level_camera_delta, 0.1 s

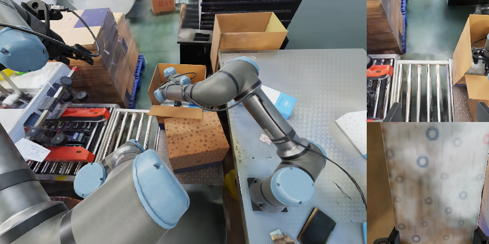R -61 914 696, 14 96 -23, 11 22 97, 77. L -396 342 493, 2 86 50, 100 1 -4, 87. Camera 1102, -3 84 54, 100 4 0

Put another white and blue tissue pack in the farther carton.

R500528494499500500463 L500500500500500500501
